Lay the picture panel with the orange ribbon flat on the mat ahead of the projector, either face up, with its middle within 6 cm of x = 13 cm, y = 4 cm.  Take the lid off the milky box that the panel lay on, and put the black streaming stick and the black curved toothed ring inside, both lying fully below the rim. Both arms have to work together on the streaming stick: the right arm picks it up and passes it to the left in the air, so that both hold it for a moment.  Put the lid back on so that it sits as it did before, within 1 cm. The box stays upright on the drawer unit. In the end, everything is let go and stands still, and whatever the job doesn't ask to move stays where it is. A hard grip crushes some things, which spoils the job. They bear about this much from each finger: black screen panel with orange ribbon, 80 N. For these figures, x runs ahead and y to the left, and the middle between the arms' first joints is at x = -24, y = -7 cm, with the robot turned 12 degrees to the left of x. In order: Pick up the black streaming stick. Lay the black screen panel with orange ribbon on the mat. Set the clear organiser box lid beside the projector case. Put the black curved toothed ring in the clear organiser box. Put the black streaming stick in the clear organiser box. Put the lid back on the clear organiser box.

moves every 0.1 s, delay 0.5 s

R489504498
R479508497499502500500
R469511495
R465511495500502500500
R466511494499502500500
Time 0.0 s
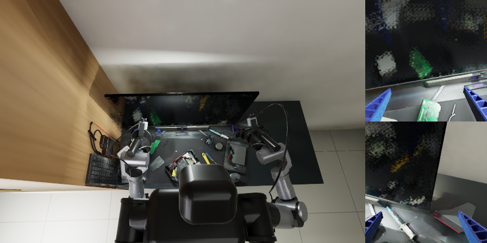C568 R590755346475558578596501529104e621728232 L455759341511560579599499487104e447751234

R465510494499501500500
R466511495499502500500
R464512493
R464512494499501500500
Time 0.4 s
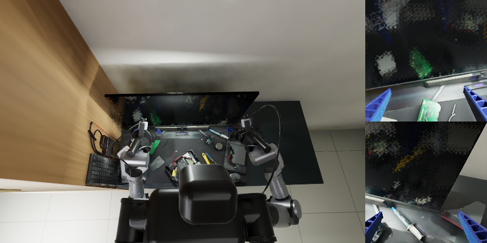C568 R580759345479559578597501525104e616733233 L455759341511560579599499487104e447751234

R465512494499502500500
R464512494499502500500
R465512494499502500500
R464513494498502500500
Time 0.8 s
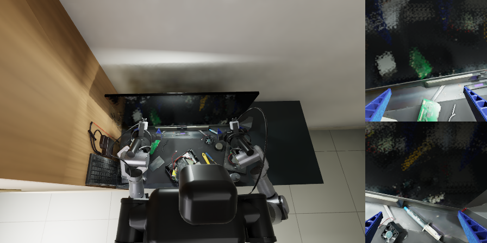C568 R566764343481560578597501523104e606740236 L455759341511560579599499487104e447751234

R466513493498502500500
R466513494499502500500
R466514494499502500500
R465513493498502500500e485502512
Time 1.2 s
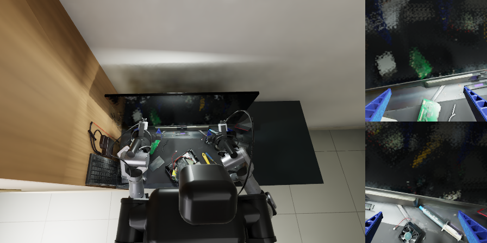C568 R553769342485561578598501519104e595746237 L455759341511560579599499487104e447751234

R466514494498502500500e490500517
R466513496500501498500
R467514495499502499500
R468517497e485499516
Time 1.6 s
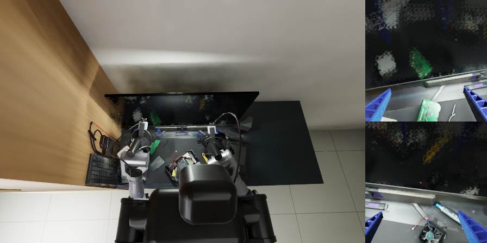C568 R539774340487562578599501515104e584749239 L455759341511560579599499487104e447751234

R470520500499501499500e490497521
R476518502500501498500
R475520503
R476524507499501500500e488495520
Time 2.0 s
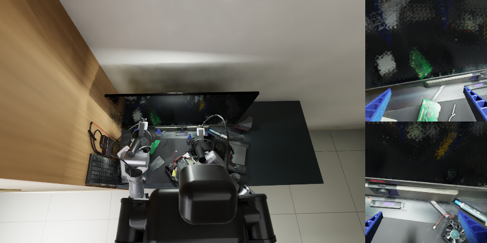C568 R525779338490563577599501512104e577750244 L455759341511560579599499487104e447751234

R481521506e493493525
R486518509
R488519508
R490516507e495493517
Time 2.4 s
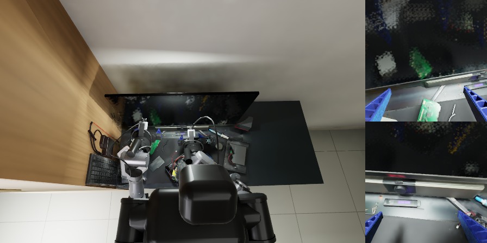C568 R514787339492563577600501509104e571749250 L455759341511560579599499487104e447751234

R492512506e499492521
R495508506
R496507504
R496507503
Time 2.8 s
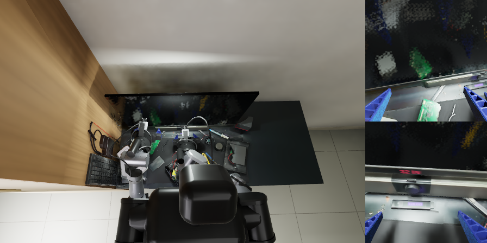C568 R507795342492564576600501509104e567747256 L455759341511560579599499487104e447751234

R496505503e500492516
R497505502e502491518
R499503504
R497505502
